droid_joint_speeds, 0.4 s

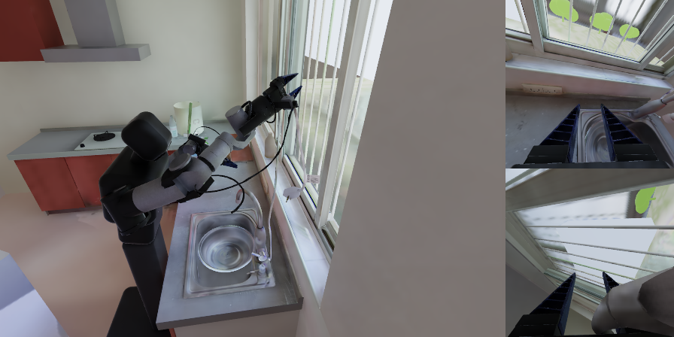R joints -123 -40 68 -54 -179 -21 -83, 650 38 848, 82 34 46, 42 17 -89, 53. L joints 11 36 37 -139 59 62 74, 406 346 310, 91 -17 -38, -5 -96 29, 42. Camera 381 -936 1048, 8 86 -51, 100 -10 0

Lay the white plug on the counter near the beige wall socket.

[-0.05, 0.21, -0.03, 0.18, -0.02, 0.14, 0.04, 0.50, -0.10, 0.01, 0.03, 0.02, -0.03, 0.03, -0.14, 0.60]
